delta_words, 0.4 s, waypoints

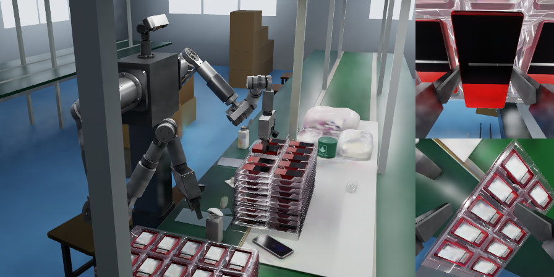R -40 728 1286, 29 95 -10, 31 -19 -93, 80. L 260 710 1819, 1 100 1, -33 1 -94, 58. Camera 978, 0 34 94, 100 0 0

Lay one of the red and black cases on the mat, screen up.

R right 1 up 2 near 1 L left 97 up 29 away 1 tipnear 1 cw 24 tipleft 1 close 40
